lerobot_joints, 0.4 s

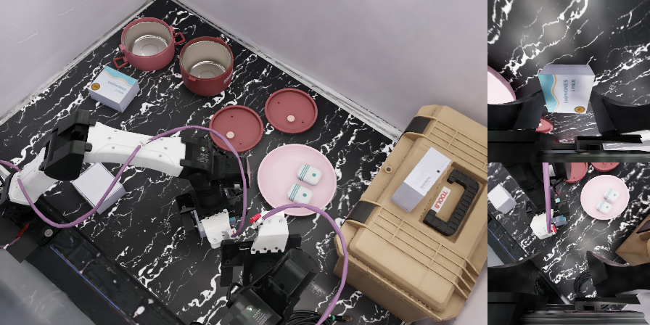R joints -4 52 50 -48 -41 -30, 223 -220 188, 52 61 -60, 71 -69 -8, 92. L joints -50 130 109 -63 14 71, 285 -50 39, -11 -26 -96, -85 53 -4, 91. Camera -17 -356 1131, 37 27 -89, 63 -77 3
{"right_j1.pos": -3.6, "right_j2.pos": 51.6, "right_j3.pos": 49.7, "right_j4.pos": -47.9, "right_j5.pos": -40.6, "right_j6.pos": -30.5, "right_grip.pos": 99, "left_j1.pos": -50.4, "left_j2.pos": 130.0, "left_j3.pos": 109.2, "left_j4.pos": -62.7, "left_j5.pos": 14.2, "left_j6.pos": 71.5, "left_grip.pos": 99}

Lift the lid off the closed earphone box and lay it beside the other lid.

{"right_j1.pos": -3.6, "right_j2.pos": 51.6, "right_j3.pos": 49.7, "right_j4.pos": -47.9, "right_j5.pos": -40.6, "right_j6.pos": -30.5, "right_grip.pos": 100, "left_j1.pos": -49.7, "left_j2.pos": 130.4, "left_j3.pos": 109.9, "left_j4.pos": -65.2, "left_j5.pos": 16.1, "left_j6.pos": 71.6, "left_grip.pos": 94}
